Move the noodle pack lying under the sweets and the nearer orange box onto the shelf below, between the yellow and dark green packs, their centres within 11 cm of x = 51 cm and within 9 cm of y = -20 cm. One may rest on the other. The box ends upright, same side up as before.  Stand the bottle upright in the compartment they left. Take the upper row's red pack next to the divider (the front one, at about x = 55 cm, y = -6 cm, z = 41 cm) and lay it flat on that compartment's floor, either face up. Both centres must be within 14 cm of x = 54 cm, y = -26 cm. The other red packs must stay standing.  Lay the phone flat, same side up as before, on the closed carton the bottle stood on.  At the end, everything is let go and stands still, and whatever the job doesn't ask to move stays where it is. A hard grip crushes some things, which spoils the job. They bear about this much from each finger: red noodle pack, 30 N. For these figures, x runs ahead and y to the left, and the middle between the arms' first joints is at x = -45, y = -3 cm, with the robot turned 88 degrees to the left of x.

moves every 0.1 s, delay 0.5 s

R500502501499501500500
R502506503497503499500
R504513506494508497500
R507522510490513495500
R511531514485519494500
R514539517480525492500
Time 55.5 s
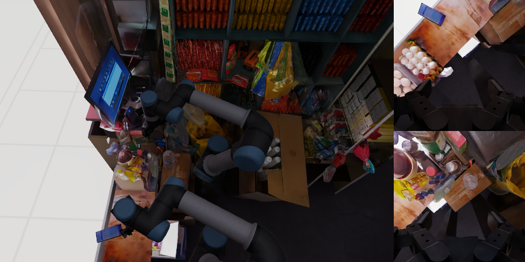C559 R443792422498600500571502571085 L433792303498600501571500571085

R516544519475531492500
R517547520471537492500
R518548521466542492500
R517547522463548493500
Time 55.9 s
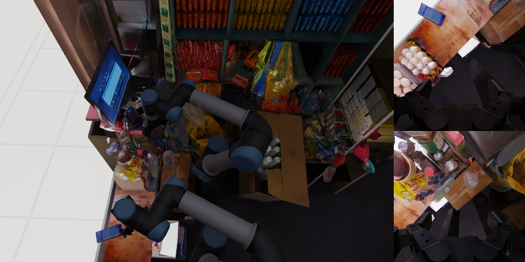C559 R443794423499600496574504567085 L433792303498600501571500571085

R515544524459553495500
R511539526457558497500
R507533531455562500500
R504527537453566502500
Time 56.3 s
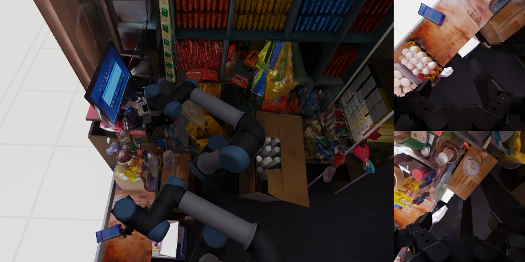C559 R447804428502597477588509546085 L433792303498600501571500571085

R501520546452570505500
R500514556452572508500
R502509567452574511500
R507505578453575514500
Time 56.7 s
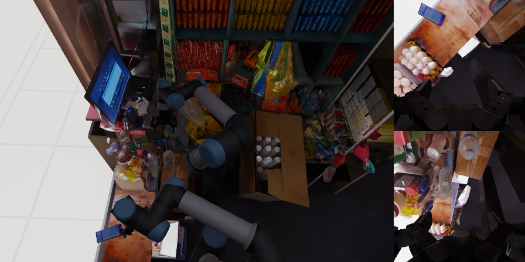C559 R450814434489585448599513501085 L433792303498600501571500571085

R514502588454576516500
R524500595455575518500
R535499600457574520500
R546500601459572522500
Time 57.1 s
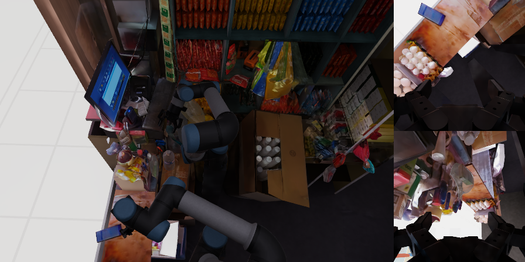C559 R451820444453560436582505444085 L433792303498600501571500571085

R557501598462569523500
R566504592465565523500
R572506583469561523500
R575508573472556523500
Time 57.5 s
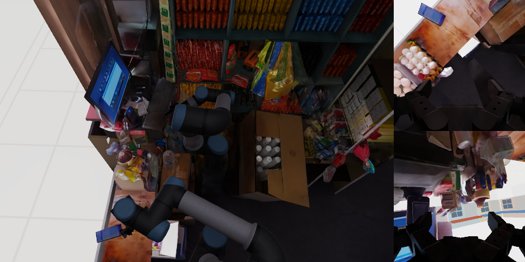C559 R453821461417535457541486410085 L433792303498600501571500571085

R574509562476550522500
R569509550479544520500
R561509539483537517500
R550508529486529514500
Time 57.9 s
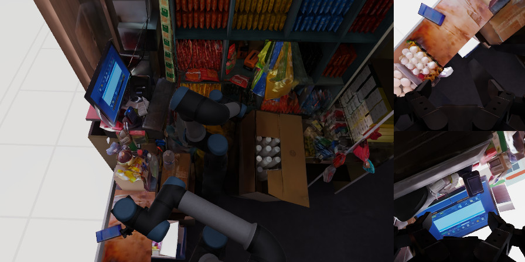C559 R466820488401509512485455412085 L433792303498600501571500571085

R537506519490521510500
R523505511494513507500
R513503506496508505500
R506502502498504503500
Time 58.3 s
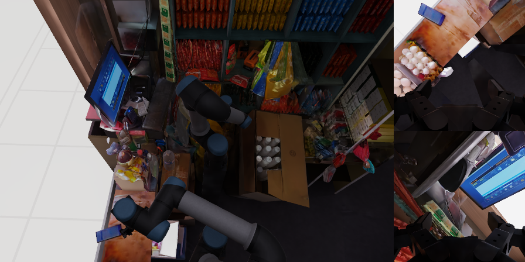C559 R483822504415499552461434436085 L433792303498600501571500571085

R502501501499502502500
hold
hold
R502500502498501502500
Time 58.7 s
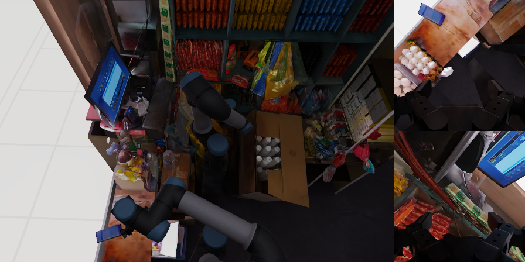C559 R493824510426498567456426449085 L433792303498600501571500571085

R508500508495504504500
R519499517490507509500
R532499529485512514500
R546500540480517520500
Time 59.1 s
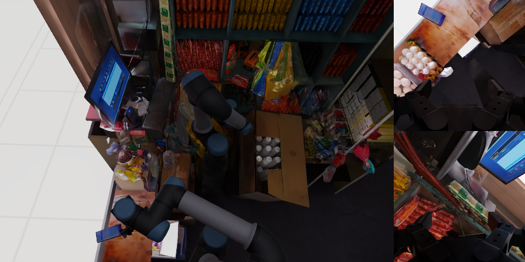C559 R495824511428497570456424452085 L433792303498600501571500571085

R559502550475522525500
R571505557471526531500
R581510561468530535500
R590515562467533539500
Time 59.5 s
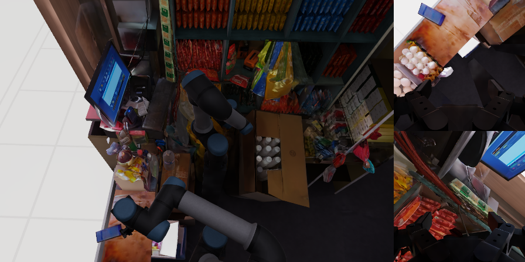C559 R496824512431497572458421456085 L433792303498600501571500571085

R596520560467535542500
R600525556468537544500
R600529550470539545500
R598532544473540544500
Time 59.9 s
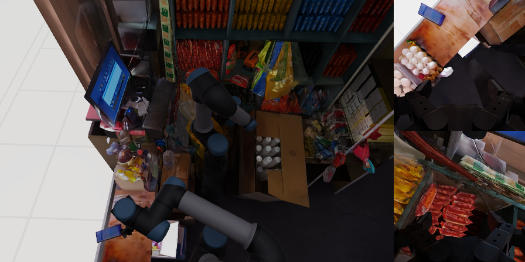C559 R510825523445500583469407480085 L433792303498600501571500571085

R594534536476539541500
R587534529479538538500
R577532522482535533500
R566529516486531528500
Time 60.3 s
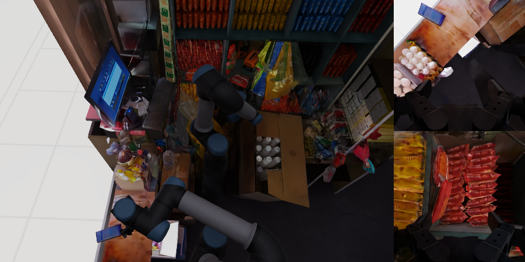C559 R532829538469511595502401512085 L433792303498600501571500571085

R553524511489526522500
R538517507493519516500
R524510505496512510500
R513505503498507506500
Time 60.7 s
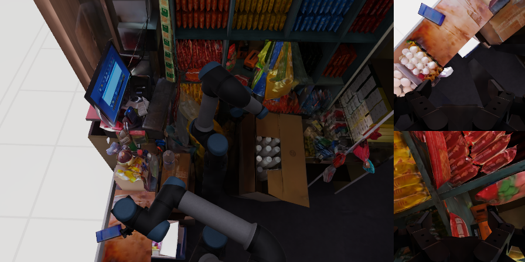C559 R556837547495525597542413525085 L433792303498600501571500571085

R506501503499503503500
R502500502
R501499502
R500498502
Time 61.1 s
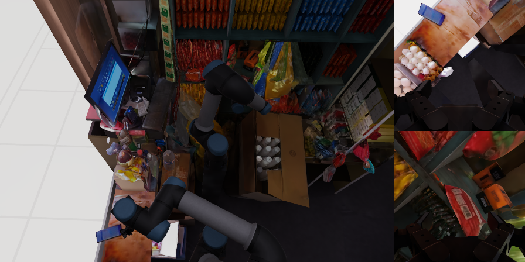C559 R569844550511536593564426521085 L433792303498600501571500571085

R500498502
R499498502
hold
hold
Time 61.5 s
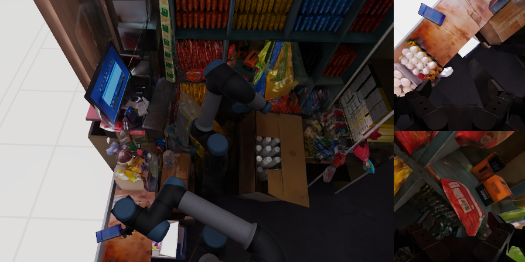C559 R572845550513538592568429519085 L433792303498600501571500571085

hold
hold
hold
hold
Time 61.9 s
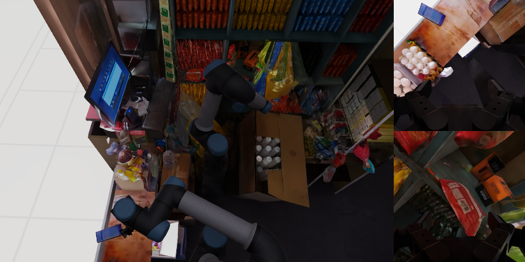C559 R572845550513538592568429519085 L433792303498600501571500571085

R502501501501500498500
R504504504502499494500
R506507509504498488500
R508512514506497481500
R509515518508496475500
R510517521510496469500
R509517523511496465500
R506515523512496463500
R503512521512497462500
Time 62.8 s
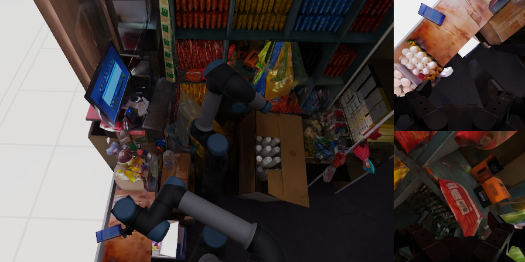C559 R572845551514536592566427519085 L433792303498600501571500571085

R500509518512498464500
R498506514511498467500
R497504510510499473500
R497503507507499480500
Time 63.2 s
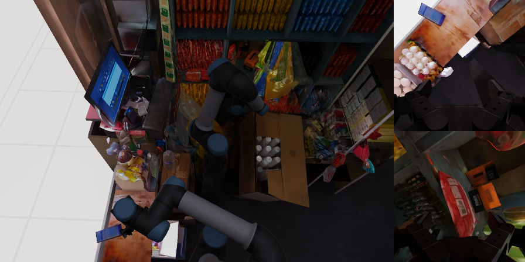C559 R575848557518524595544411514085 L433792303498600501571500571085

R497503503504500487500
R497503501502500493500
R498503500501500496500
R498503499
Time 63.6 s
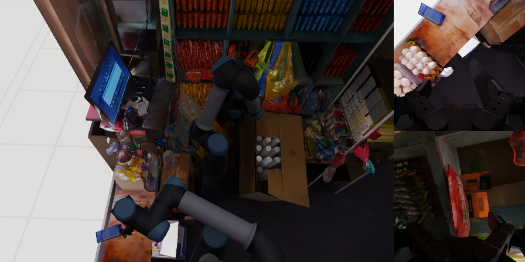C559 R576850561521510597518402506085 L433792303498600501571500571085

R499503499
R499503499
R499502499
hold
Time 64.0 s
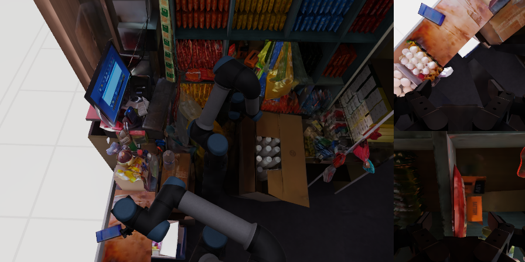C559 R576850563521500598501400500085 L433792303498600501571500571085

hold
hold
hold
R500499501500500501460
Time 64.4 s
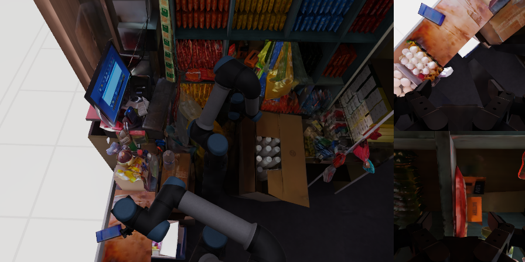C559 R576851563521500598499400500085 L433792303498600501571500571085

R500499501500500501460
R501499501500500500460
hold
R501498501500500500460
R501498501500500500464
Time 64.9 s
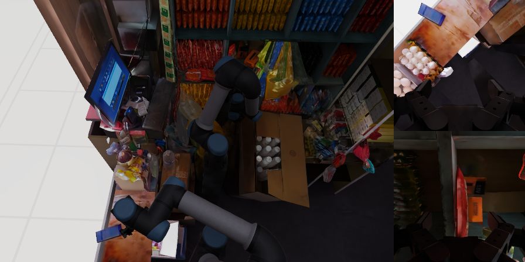C559 R575851563521500598500400500085 L433792303498600501571500571085

R501498500500500500477
R501499500500500500477
R500499500500500499486
hold
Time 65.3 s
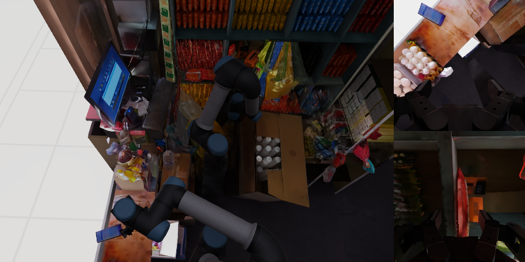C559 R575852563521501598500400500051 L433792303498600501571500571085

hold
hold
hold
hold
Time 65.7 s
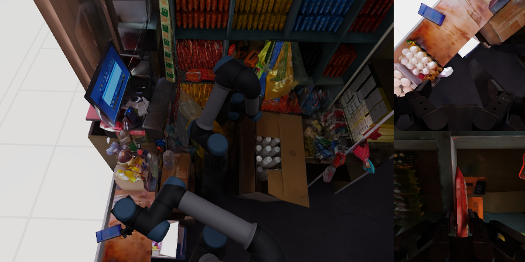C559 R575851563521501598501400501023 L433792303498600501571500571085

hold
hold
hold
R499495498
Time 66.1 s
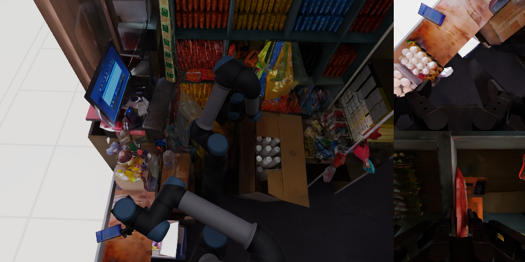C559 R575851563521500598500400501022 L433792303498600501571500571085

R498489496
R498484495
R497481494
R498485495
R499490497
R499495498
R500498499
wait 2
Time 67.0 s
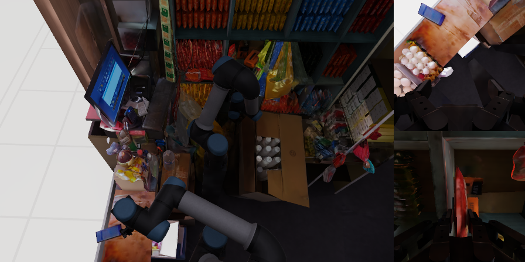C559 R575848562521500598499400500022 L433792303498600501571500571085

hold
hold
R497500491498499499500
R489499470494496494500
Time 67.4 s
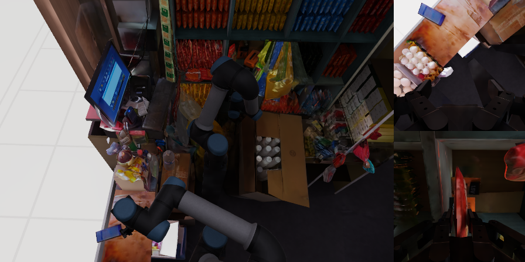C559 R575846562521500598499400500022 L433792303498600501571500571085

R474498444490492489500
R458497423487488485500
R446495416487486483500
R447495427490487486500
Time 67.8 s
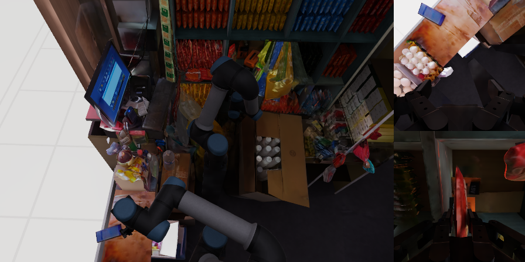C559 R575846562521500598500400501022 L433792303498600501571500571085

R459496449494491490500
R473497470497494494500
R485499485498497497500
R493499493
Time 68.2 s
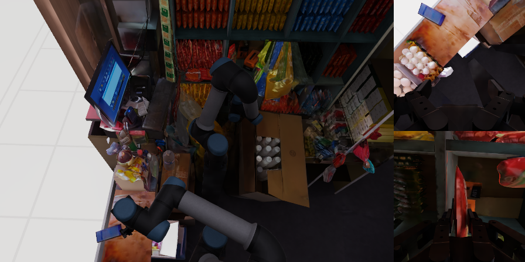C559 R570845550516506599492401508022 L433792303498600501571500571085

R497500497
hold
hold
hold
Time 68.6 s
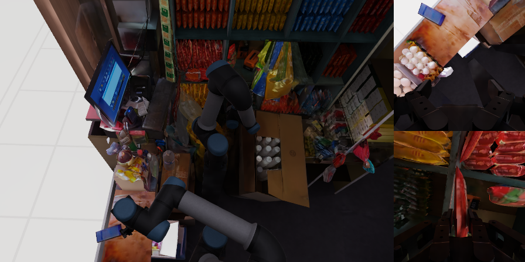C559 R559844536508512599482403513022 L433792303498600501571500571085

R502504501
R507515504498502503500
R512534507496504506500
R518556511492506510500
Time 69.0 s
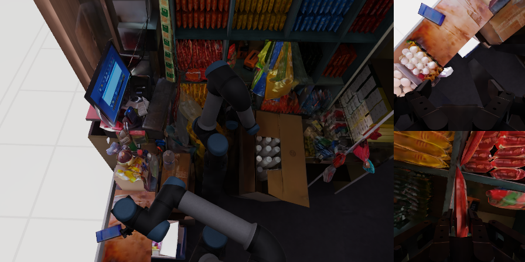C559 R558844535507513599481403514022 L433792303498600501571500571085

R520580513489508513500
R519602512486510515500
R514620509483511516500
R507632503481511516500
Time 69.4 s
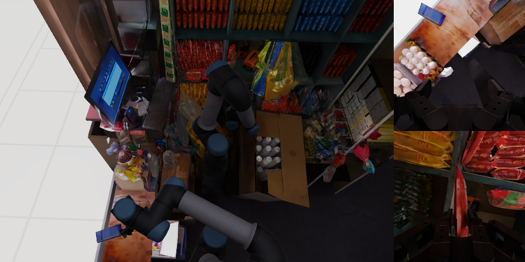C559 R558845535508513599481403515022 L433792303498600501571500571085

R503605500485508513500
R496605495485508512500
R492600491486507510500
R489594488487506509500
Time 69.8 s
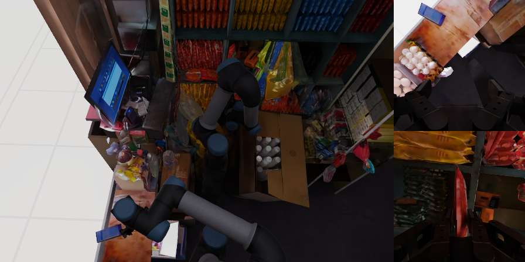C559 R562858537511521597490403522022 L433792303498600501571500571085

R489577489489505507500
R491554491493503505500
R494533495496502503500
R496518497
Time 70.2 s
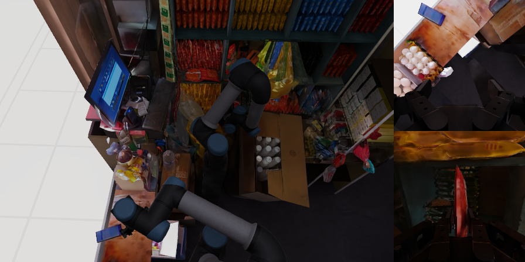C559 R564889538516537591506407537022 L433792303498600501571500571085

R498510499
R498505500
R499504500
R499503501
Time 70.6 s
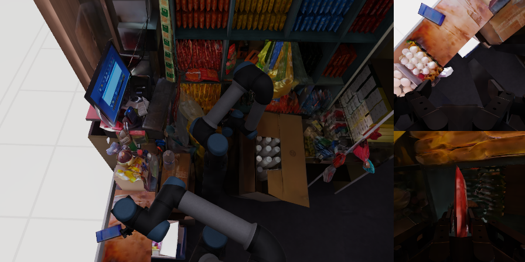C559 R562908535517546587513412545022 L433792303498600501571500571085

R499502501
hold
hold
hold
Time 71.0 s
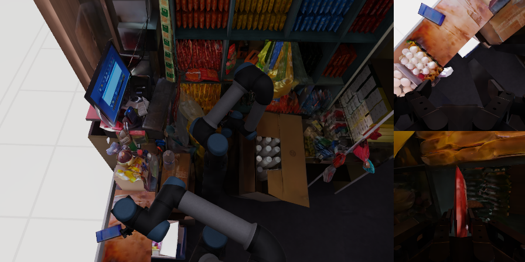C559 R562911535518548586514412546022 L433792303498600501571500571085

hold
R503502504
R509512516499500499500
R516525535
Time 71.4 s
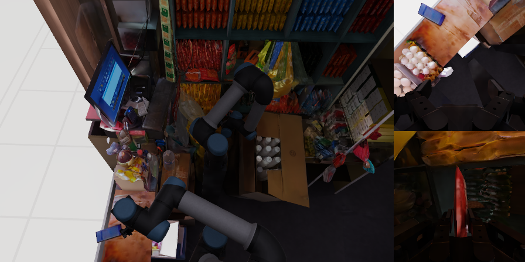C559 R561912535518548586514412546022 L433792303498600501571500571085

R521540556498499499500
R523551577497498498500
R521558593497498498500
R515559601497498498500
R507554601498498498500
R500546590
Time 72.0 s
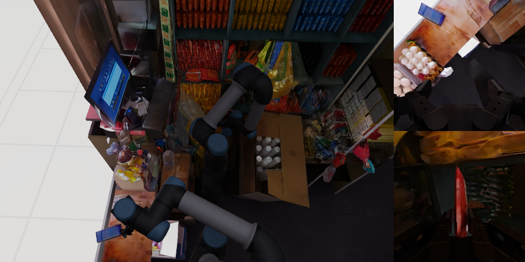C559 R563914539518548586514412546022 L433792303498600501571500571085

R496534570
R495522547
R496513527
R497507513
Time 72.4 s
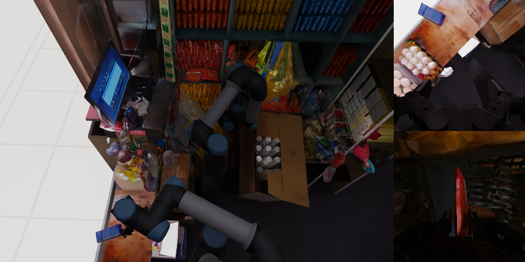C559 R569927559517549585512413548022 L433792303498600501571500571085

R499504506
R499502502
hold
hold
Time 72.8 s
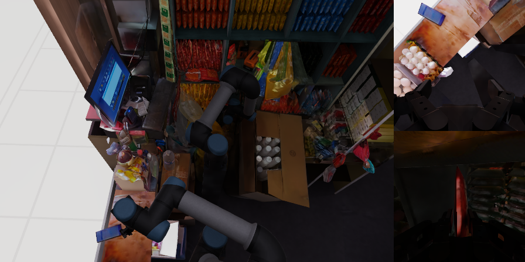C559 R569936577517550585510413549022 L433792303498600501571500571085

hold
hold
R500506499
R501512500
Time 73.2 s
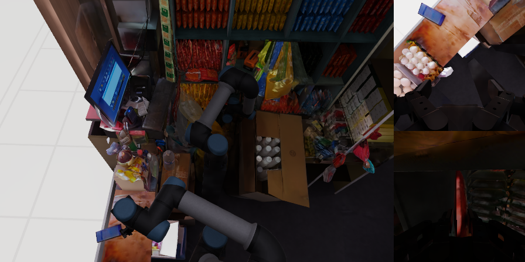C559 R568938580517550585510413549022 L433792303498600501571500571085

R501513500
R501515498499501500525
R500516495498502500525
R500510489498502500525
R499505486499502500525
R498500483499501500513
R498498484
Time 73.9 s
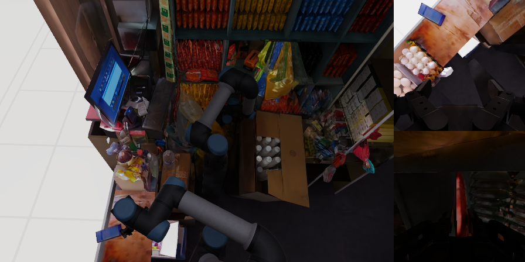C559 R568940580517550585510414549022 L433792303498600501571500571085

R499495485500500499504
R500493487
R501492488
R501491489
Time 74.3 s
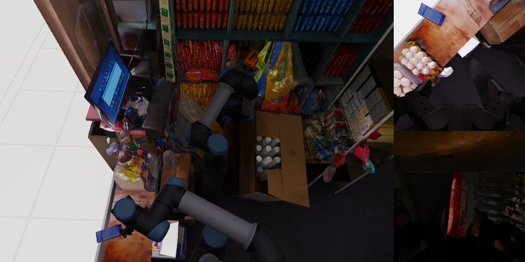C559 R568943578518552584511414550047 L433792303498600501571500571085

R502491490
R502491491
R502487490501500500534
R502484489501500500534
